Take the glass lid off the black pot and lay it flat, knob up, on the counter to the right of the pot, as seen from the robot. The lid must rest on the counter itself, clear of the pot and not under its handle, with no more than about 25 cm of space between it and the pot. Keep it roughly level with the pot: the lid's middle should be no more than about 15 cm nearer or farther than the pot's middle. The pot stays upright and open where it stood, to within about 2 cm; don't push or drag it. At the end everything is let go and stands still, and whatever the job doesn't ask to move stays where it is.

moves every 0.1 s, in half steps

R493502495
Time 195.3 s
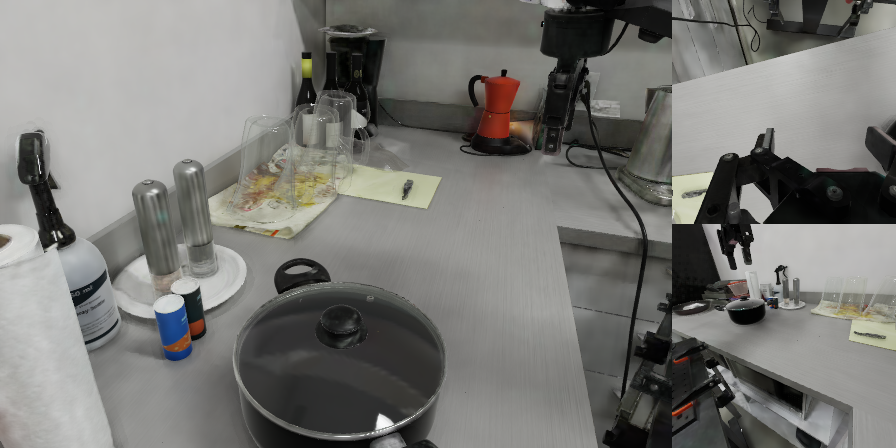C529 R575551395511599505448510415087e659440327

R485506491
R462514475
R439522463500502502500
R421528454499502504500
R411530450497502506500
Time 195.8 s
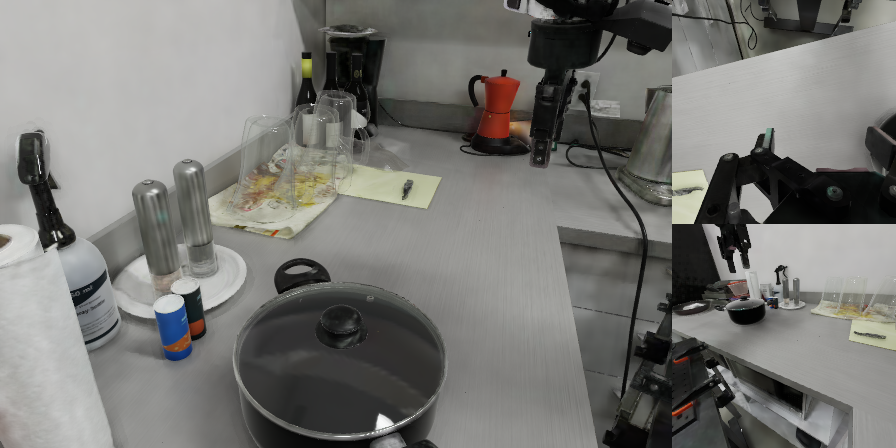C529 R569554390511599506449511415087e656440329

R407532451497502506500
R409532454495504505500
R409532454495504505500
R407532451495504505500
R407530451497504506500
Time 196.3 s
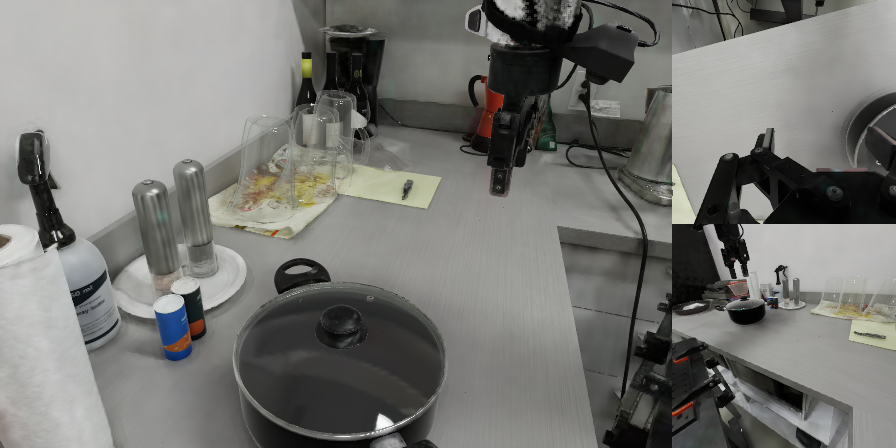C529 R554560380508600505449508414087e647440334

R407530451497504506500
R405532451495504505500
R407532451495504505500
R407532451495504505500
R407532451495504505500
